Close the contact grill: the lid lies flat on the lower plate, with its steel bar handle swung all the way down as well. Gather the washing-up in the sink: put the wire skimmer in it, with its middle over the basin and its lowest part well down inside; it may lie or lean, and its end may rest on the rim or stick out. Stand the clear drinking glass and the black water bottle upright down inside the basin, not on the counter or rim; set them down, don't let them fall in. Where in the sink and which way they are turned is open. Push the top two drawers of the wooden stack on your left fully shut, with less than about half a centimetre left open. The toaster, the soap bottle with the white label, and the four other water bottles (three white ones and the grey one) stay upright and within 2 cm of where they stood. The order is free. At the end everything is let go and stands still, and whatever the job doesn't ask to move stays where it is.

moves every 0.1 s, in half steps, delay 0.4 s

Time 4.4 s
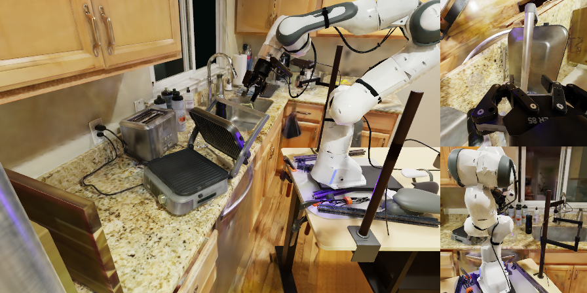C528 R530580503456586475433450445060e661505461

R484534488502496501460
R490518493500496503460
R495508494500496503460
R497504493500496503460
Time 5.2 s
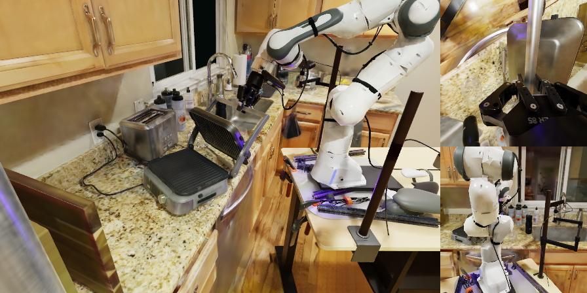C528 R524592500457587475432451446024e653500466

R489492485502496501490
R479478475504496498490
R451456452506496495490
R424436431510496490490
R394424404512496487490
R374422387513496482490
R363436376512494479490
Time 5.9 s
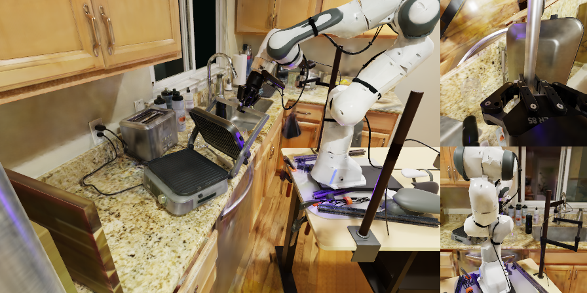C528 R523591500457587476432451445021e653500465

R358452373511494478490
R359476374509496477490
R361494378509496474490
R365516380509498474490
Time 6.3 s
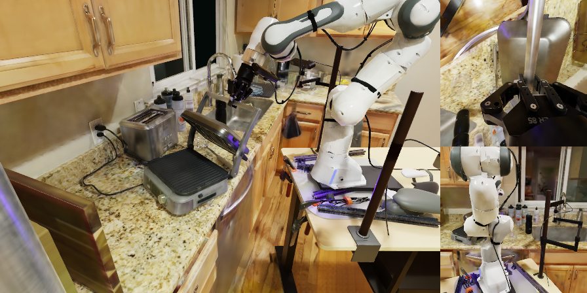C528 R511582489460590483430458442021e647498463

R367530384512498474490
R370550389512500474490
R377564394513500475490
R385580402513500475490
